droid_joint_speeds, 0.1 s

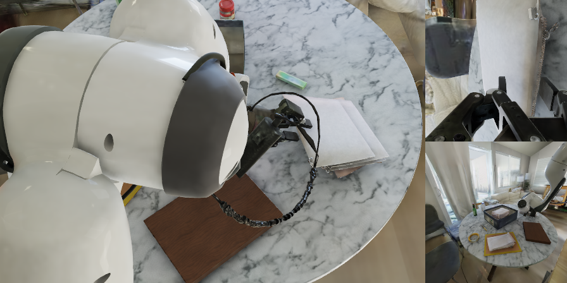R joints -25 26 10 -127 -102 129 56, 538 -285 80, 21 -81 -55, -15 53 -83, 45. Camera -10 -192 869, 55 10 -83, 5 -99 -9

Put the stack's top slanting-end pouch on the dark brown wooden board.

[-0.02, 0.02, -0.03, 0.04, -0.03, 0.03, -0.02, 0.49]
